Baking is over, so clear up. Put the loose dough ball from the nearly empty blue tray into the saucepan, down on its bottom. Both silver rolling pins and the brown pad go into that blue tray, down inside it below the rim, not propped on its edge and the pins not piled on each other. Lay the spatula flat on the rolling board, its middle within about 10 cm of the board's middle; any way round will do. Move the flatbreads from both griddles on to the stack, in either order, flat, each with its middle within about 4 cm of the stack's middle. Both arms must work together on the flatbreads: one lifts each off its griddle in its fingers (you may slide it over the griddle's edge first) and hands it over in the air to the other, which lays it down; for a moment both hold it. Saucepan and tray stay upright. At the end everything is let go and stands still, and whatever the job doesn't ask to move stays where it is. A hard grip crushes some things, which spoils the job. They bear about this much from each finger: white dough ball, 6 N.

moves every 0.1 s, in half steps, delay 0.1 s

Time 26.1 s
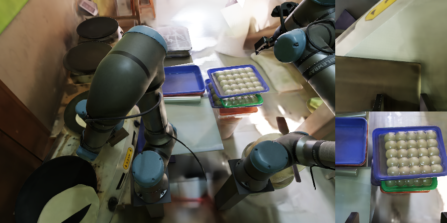C552 R605622422498589545599497510087 L422731379507599508432511427044

L522500522
L522500522
L523500520
L524500523
L522502522
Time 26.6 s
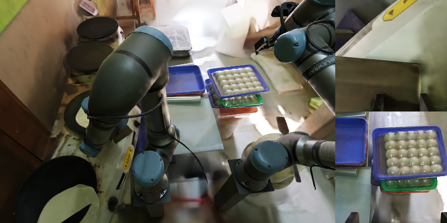C552 R605622422498589545599497510087 L427731384507599508432511427044

L521502520
L516502513
L514496513
L514494513
L510494510
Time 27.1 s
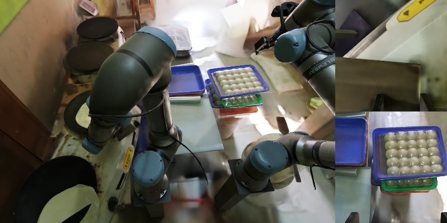C552 R605622422498589545599497510087 L431730387507599508432511427044

L505486505496508499500
L504478503494516499500
L508472503488530498500
L513474504486536498500
L515474507484542497500
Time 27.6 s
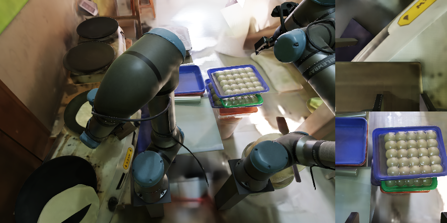C552 R605622422498589545599497510087 L433726389509600501422508438044

L515474507484540499500
L507484505490526500500
L502492502496510499500
hold
hold
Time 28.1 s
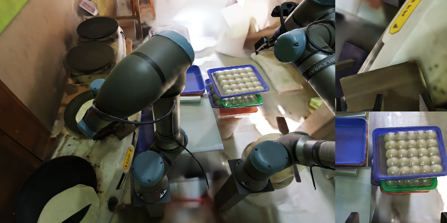C552 R605622422498589545599497510087 L435723389509599492413505451044

hold
L502500500498504502500
L507504497494514501500
L516508493488528498500
L525512486482542497500
L532512481476556496500
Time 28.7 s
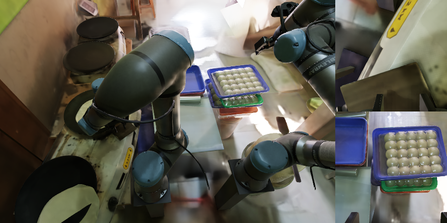C552 R605622422498589545599497510087 L437724388509598485407503464044

L534514478471570493500
L535512476467580490500
L533508475464588487500
L531504475460594487500
L526498480454600484500
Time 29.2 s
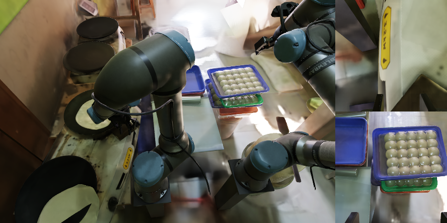C552 R605622422498589545599497510087 L445726383497590458404509525044

L523494484451602481500
L517486493449602481500
L514482500447602480500
L512478510445600480500
L513478519441594479500
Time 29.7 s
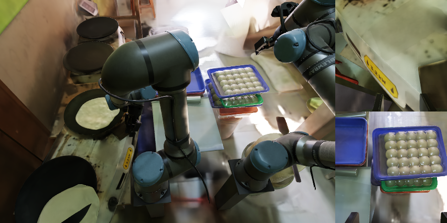C552 R605622422498589545599497510087 L449723381469573439446539575044

L512478526442586482500
L512478533444580486500
L514480535449572487500
L516482535455560490500
L515486531461548493500
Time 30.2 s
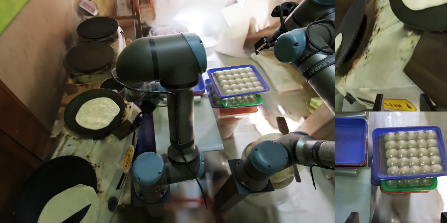C552 R605622422498589545599497510087 L452718388435551444506577563044

L512490524470536497500
L507494516482522497500
L503498507492508499500
hold
hold
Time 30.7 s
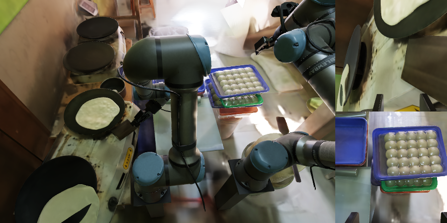C552 R605622422498589545599497510087 L453716392427545448517585550044

hold
hold
L506512511488514498500
L520540536462544497500
L536566559440568497500
L539564554443564500500
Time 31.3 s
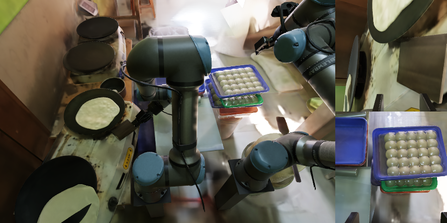C552 R605622422498589545599497510087 L455720395420539455524591535044

L523536529469534501500
L507510507492510501500
hold
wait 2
L491506496500500500491
L485514493500500500491
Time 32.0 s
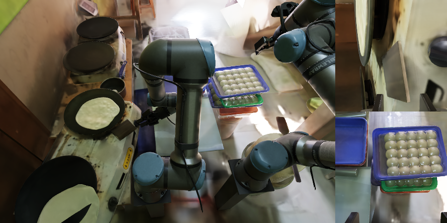C552 R605622422498589545599497510087 L459727401411531466529595511044

L478520488498500500483
L478520488498500500492
L478514488500500500490
L478510488
L477506490
